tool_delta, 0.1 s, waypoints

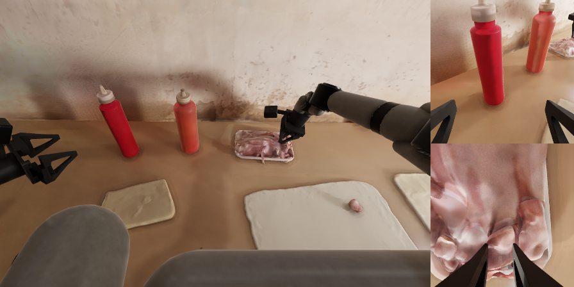R 240 538 545, -25 97 7, 24 0 97, 24. L -384 389 367, 60 21 77, 78 1 -62, 89. Base. Camera 573, 0 72 70, 100 0 0

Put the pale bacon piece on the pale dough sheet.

R507492485502499501494 L500500500500500500499 B500500500
